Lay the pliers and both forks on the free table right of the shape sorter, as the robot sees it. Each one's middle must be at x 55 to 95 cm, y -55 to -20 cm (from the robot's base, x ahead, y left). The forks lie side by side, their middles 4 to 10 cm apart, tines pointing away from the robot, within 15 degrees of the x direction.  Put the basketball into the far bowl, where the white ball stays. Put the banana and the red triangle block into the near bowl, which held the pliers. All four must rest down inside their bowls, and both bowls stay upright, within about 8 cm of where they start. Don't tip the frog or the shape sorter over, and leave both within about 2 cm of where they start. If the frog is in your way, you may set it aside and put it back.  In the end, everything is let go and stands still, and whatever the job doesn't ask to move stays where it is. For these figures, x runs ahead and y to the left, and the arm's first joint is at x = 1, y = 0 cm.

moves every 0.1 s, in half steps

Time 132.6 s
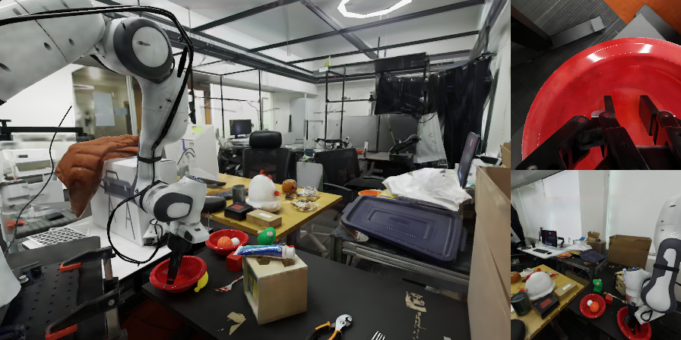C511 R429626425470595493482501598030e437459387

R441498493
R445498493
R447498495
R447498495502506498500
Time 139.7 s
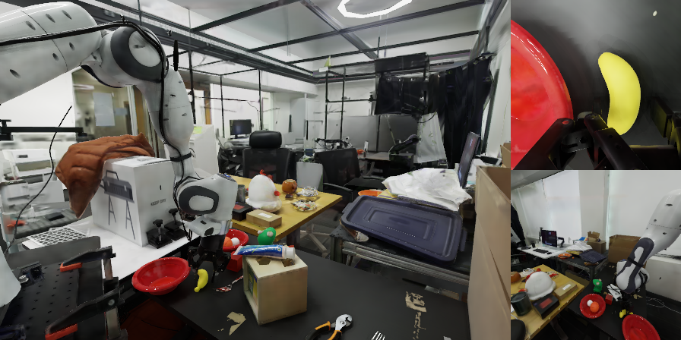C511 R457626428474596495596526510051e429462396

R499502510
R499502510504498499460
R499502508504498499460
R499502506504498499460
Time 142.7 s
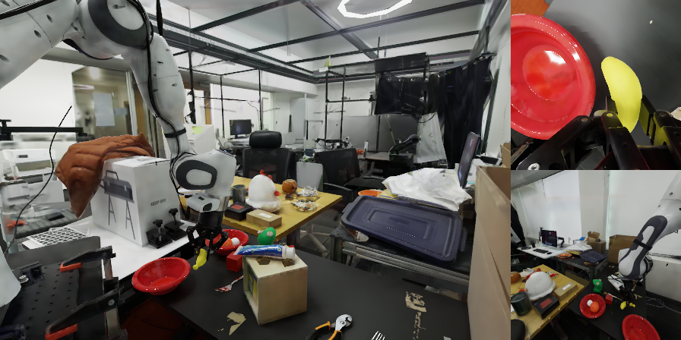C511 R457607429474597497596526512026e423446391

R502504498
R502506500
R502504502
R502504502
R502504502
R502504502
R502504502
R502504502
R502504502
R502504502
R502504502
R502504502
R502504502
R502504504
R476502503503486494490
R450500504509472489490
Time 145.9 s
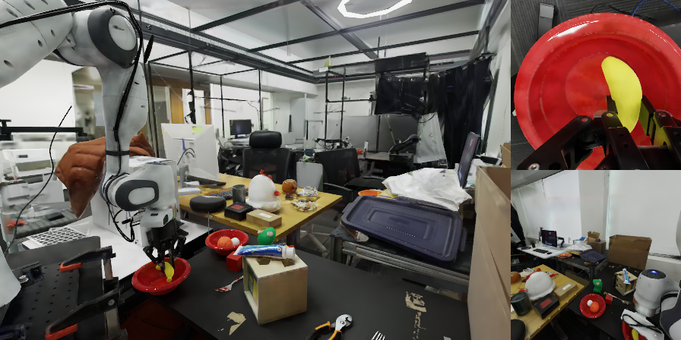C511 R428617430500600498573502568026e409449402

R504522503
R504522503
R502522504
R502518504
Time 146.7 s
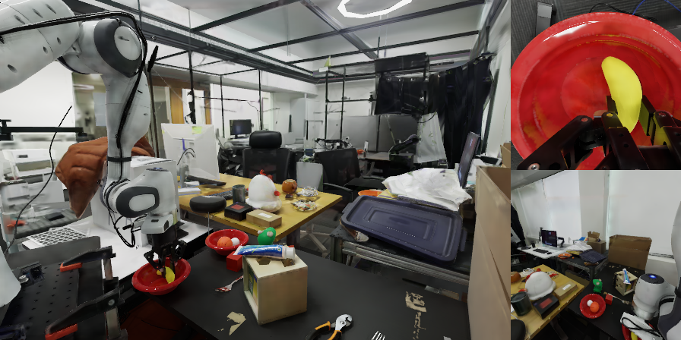C511 R428622430500600499573501569029e410454403

R502500502504496499513
R502500500502498500507
hold
hold
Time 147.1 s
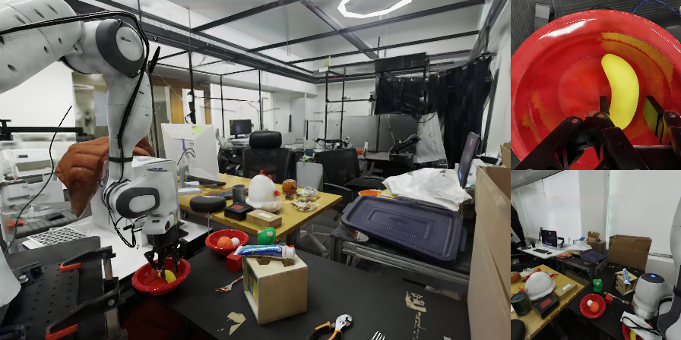C511 R429622430500600500572500570039e412454403

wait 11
R500470500
R500440500
R502408502498490498500
R504384499494478499500
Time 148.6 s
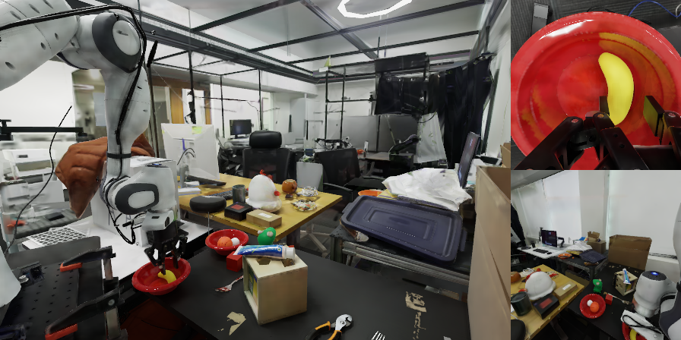C511 R430617431501600501570499571039e410450401

R516390502490464501500
R527406505486456504500
R543434505484450504500
R557458503484448504500
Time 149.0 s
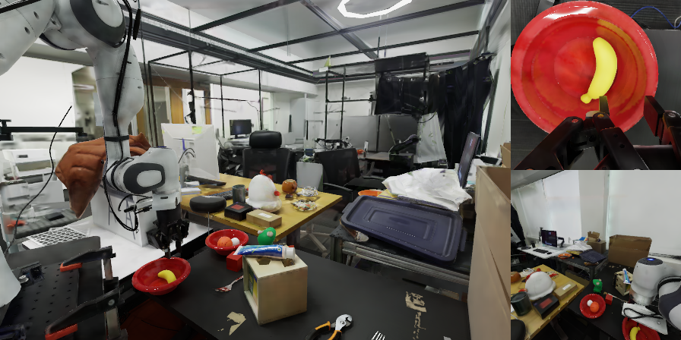C511 R433606433501600498556501583039e405440397

R566476508482446504500
R568486514483446506500
R569492518483446506500
R569496519485446506500
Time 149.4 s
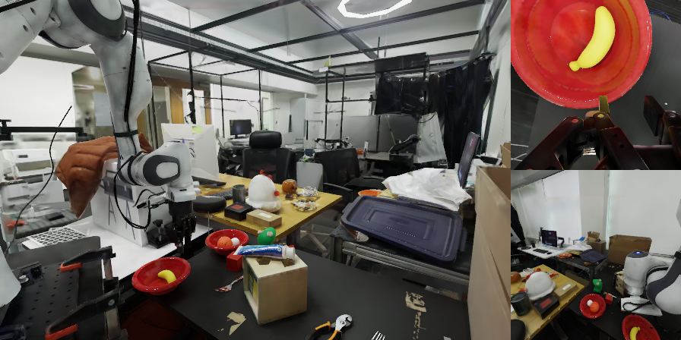C511 R443602435501600491527508596039e407439396

R571502519485446508500
R573508517483446508500
R573510517483446508500
R573510519483446508500
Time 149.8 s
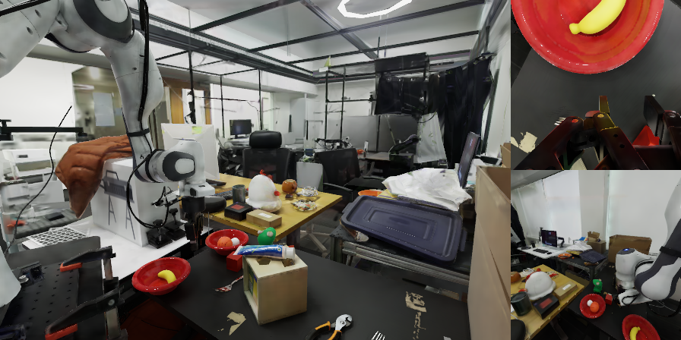C511 R452602437502599486500514599039e411442395

R573512519483446510500
R571510519483448510500
R571512519483448512500
R571512517483448512500
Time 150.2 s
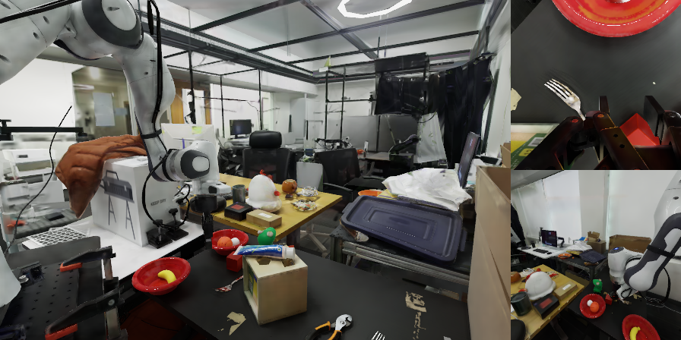C511 R462603439502598480473520594039e416446396

R572512515484446514500
R574512511484448514500
R577514504484448516500
R578516498482448516500
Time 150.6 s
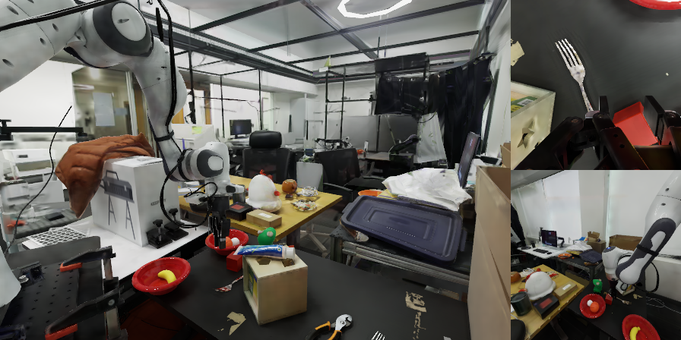C511 R472604439502597474447523582039e422451396

R575520488484450516500
R568524483484454514500
R555522485487464512500
R539526487489474509500
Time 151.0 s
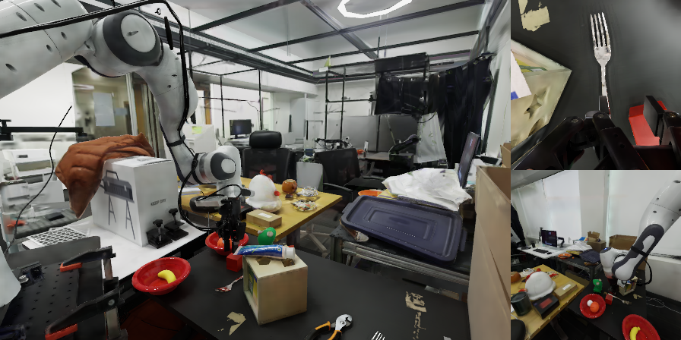C511 R481607436502595469429523567039e427456395

R525528491491482507500
R517526494493488505500
R516522496494492503500
R514518496494494503500
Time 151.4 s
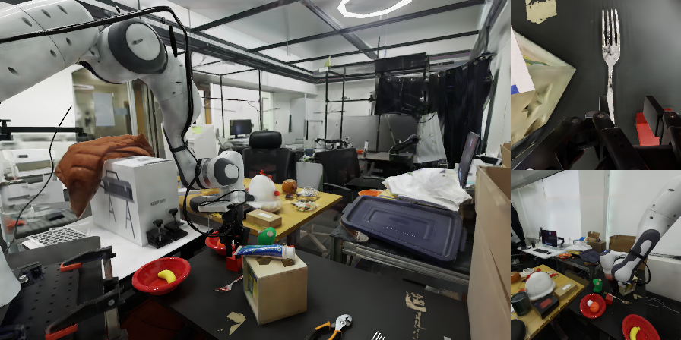C511 R482610434502595468425522562039e429460395

R516516496494494503500
R516516496494494503500
R518516496494494501500
R516512498496496501500
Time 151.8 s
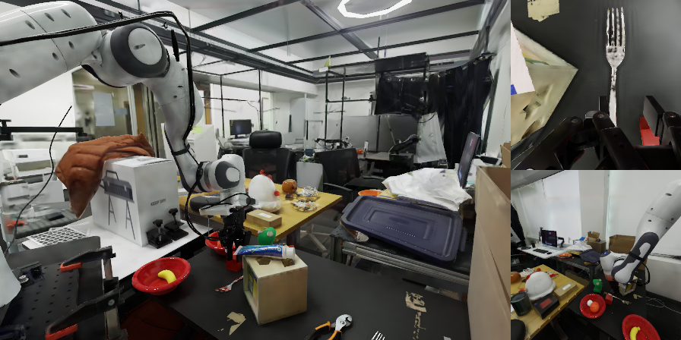C511 R483613433501594467423522560039e430462395

R512506500
R512502502
R510500503
R511498505
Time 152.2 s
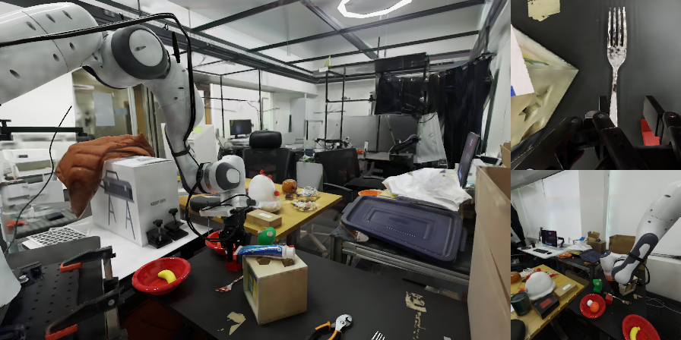C511 R483614432501594467423522560039e430463395

R510498503
R508500503
R506500499
hold
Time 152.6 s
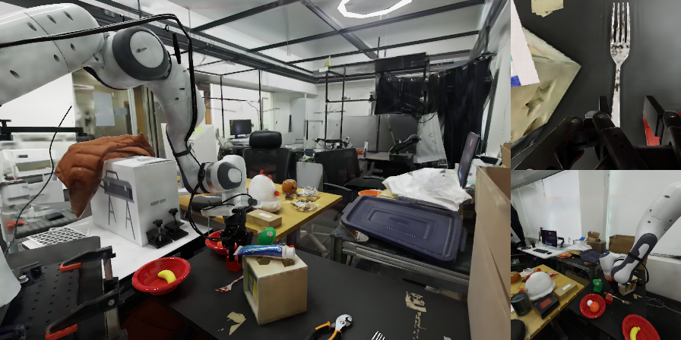C511 R484614433502594466423523559039e431463395

hold
hold
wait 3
R499520492
R498540484
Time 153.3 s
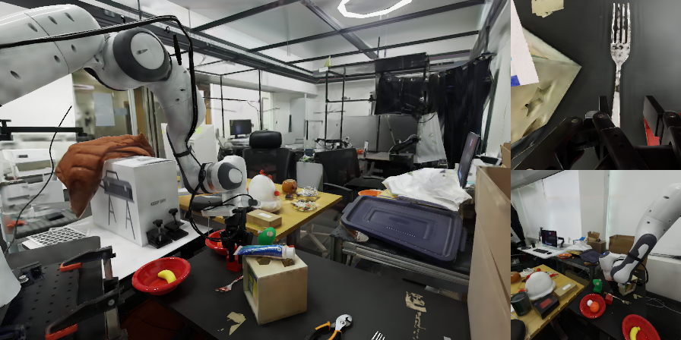C511 R484615432501594465422523559039e431464395

R499554480
R504560481
R508556487
R511548493
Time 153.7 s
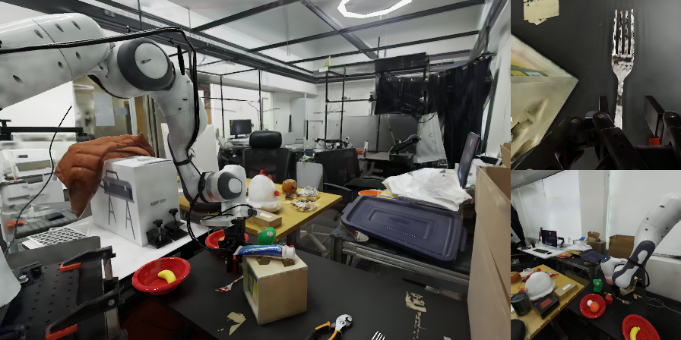C511 R483622428500593464422523559039e432469396

R512536497
R512530498503498496500
R512518502503498496500
R513512504503500496500
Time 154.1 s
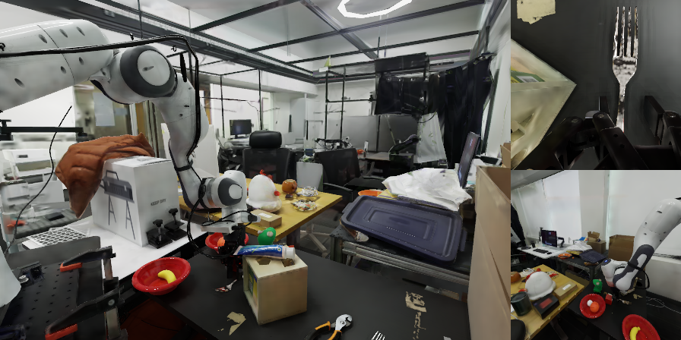C511 R483626427500593464422523558039e433472396

R513506504503500496500
R513504504503500496500
R510504503503500496500
R510504503
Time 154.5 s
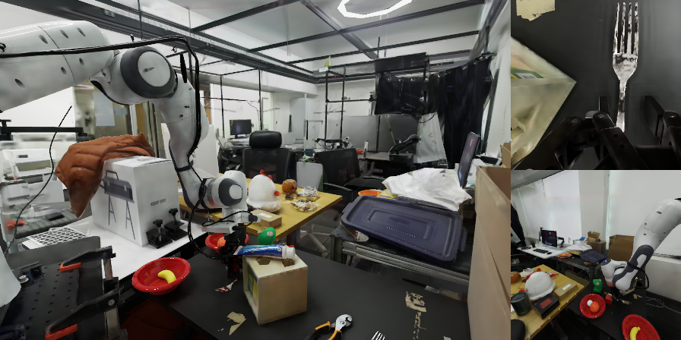C511 R484626428500593464422523558039e433473396

R508504501503500496460
R506504499501500496460
R502502498502500498464
R500500498500500498473
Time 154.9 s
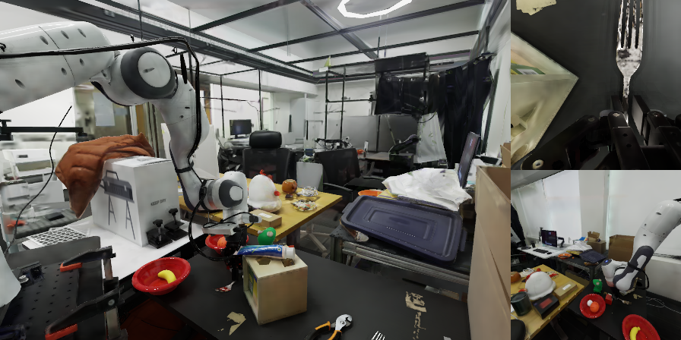C511 R485627428501594466422523559012e434473396

R498498498500500500483
R496496499500500500492
R496496499500500500493
R496496499500500500493
R496496499
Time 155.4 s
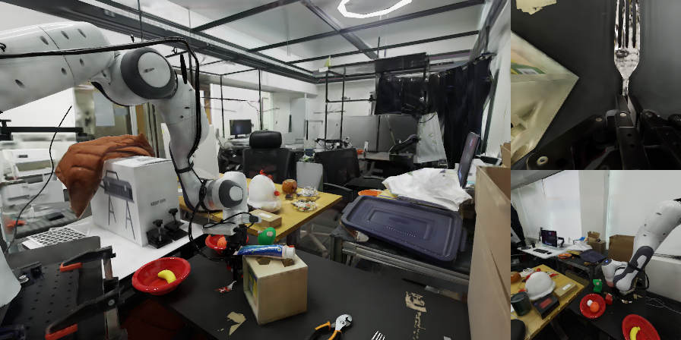C511 R485627428502594466422523558007e433473396

R496496499
R496496499
R496496499
R498484498
R498472498
R498452500
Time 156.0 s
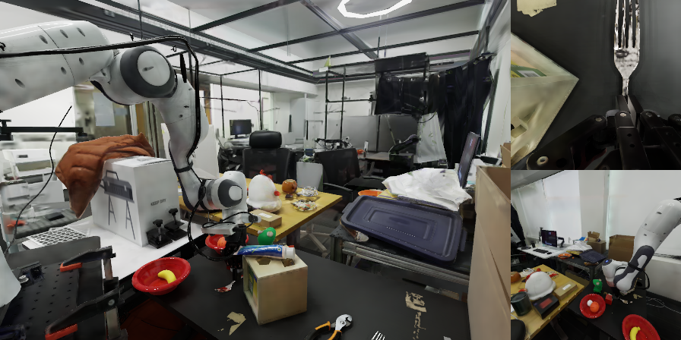C511 R485626428502594466422523559007e433471396

R500434502
R500416500
R498404496
R495424493
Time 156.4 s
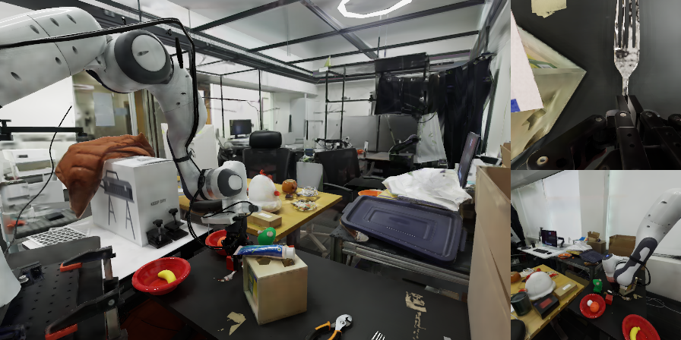C511 R486617429503595468423523559007e432465395

R491448489
R491472489494498503493
R491486489494498503493
R495492491494498503493
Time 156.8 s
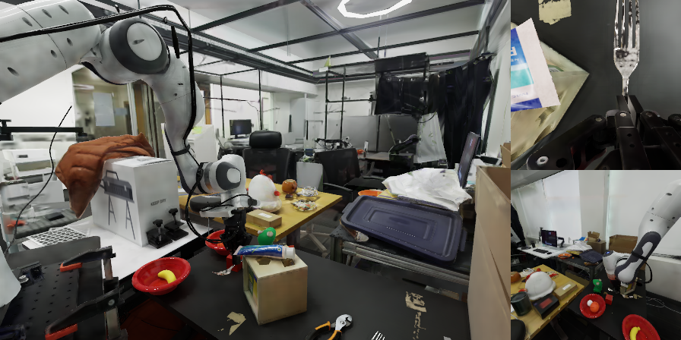C511 R484613429503594467423523559007e431460394

R499492492
R501490494
R504490498
R504492499
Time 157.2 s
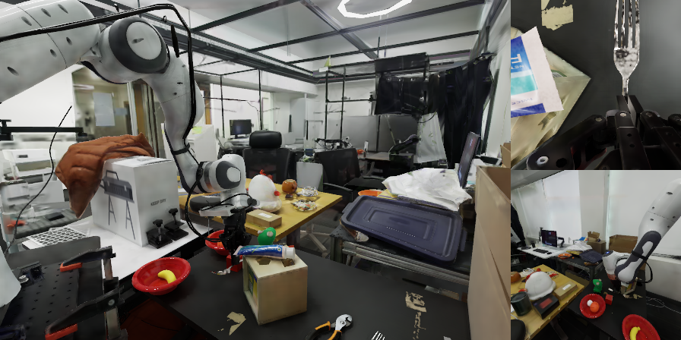C511 R484612428502594466423523559007e431460394

R504496501
hold
hold
R502504502
